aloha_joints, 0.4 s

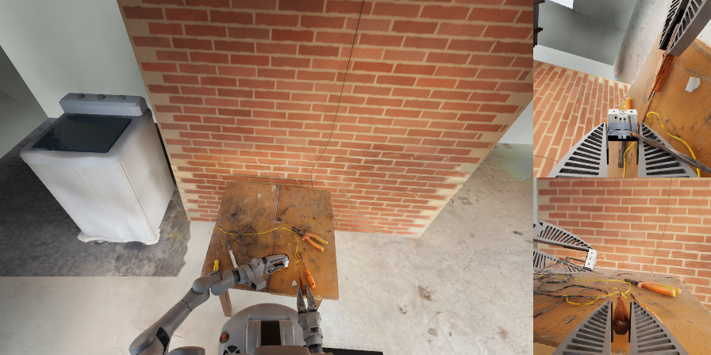R joints -113 -12 -14 -97 -6 35 -17, 399 -154 51, 100 9 -2, 9 -99 7, 23. L joints 57 48 42 -97 36 -28 -8, 507 -58 106, 43 -86 -26, -34 11 -93, 39. Camera -93 46 1293, 70 -2 -71, -1 -100 2
[0.987, 0.833, 0.736, -1.697, 0.620, -0.488, -0.140, 0.33, -1.981, -0.215, -0.253, -1.697, -0.097, 0.614, -0.297, 0.19]

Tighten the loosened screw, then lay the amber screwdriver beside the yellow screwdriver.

[0.988, 0.843, 0.725, -1.716, 0.619, -0.470, -0.155, 0.24, -2.079, -0.287, -0.186, -1.905, -0.403, 0.426, -0.349, 0.10]
